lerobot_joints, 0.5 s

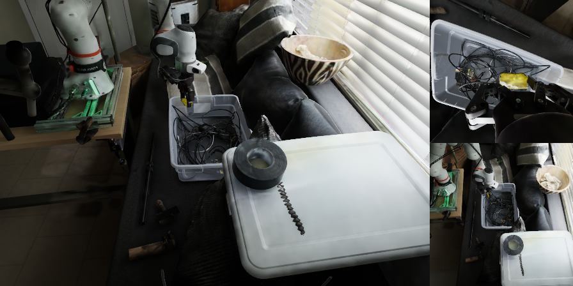R joints 2 29 -5 -149 9 174 -31, 391 -43 -74, -7 -1 -100, -32 95 1, 75. Camera 366 -1152 624, 11 75 -66, 99 -15 0
{"j1.pos": 1.8, "j2.pos": 28.8, "j3.pos": -4.8, "j4.pos": -148.8, "j5.pos": 9.5, "j6.pos": 173.9, "j7.pos": -30.7, "grip.pos": 86}

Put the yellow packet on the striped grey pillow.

{"j1.pos": 22.6, "j2.pos": 28.4, "j3.pos": -2.8, "j4.pos": -147.6, "j5.pos": 11.1, "j6.pos": 174.2, "j7.pos": -13.6, "grip.pos": 69}
